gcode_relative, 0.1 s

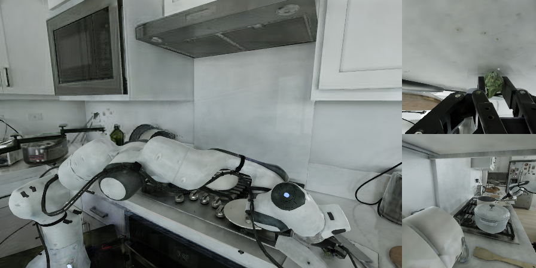R 701 -565 20, 69 -3 -72, 4 100 0, 23. Camera 69 -796 477, 54 83 -17, 84 -55 0

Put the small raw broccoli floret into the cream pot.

G91 G1 X-1.3 Y0.2 Z12.1 A0.0 B0.0 C0.0 S22.8
